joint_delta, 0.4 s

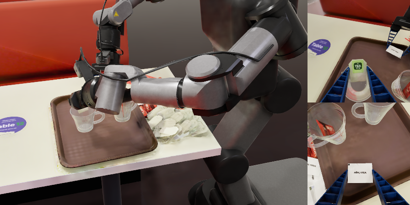R joints -55 -72 60 -96 81 -51 46, 412 -181 45, 15 48 -87, 95 -30 0, 56. L joints -67 44 -64 -73 -60 -32 -34, 518 -31 109, 30 -79 -54, -94 -35 0, 37. Camera 545 1001 739, -22 -82 -53, -97 26 0

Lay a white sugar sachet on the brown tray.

R518530511532515524479492 L539455518560511496569492
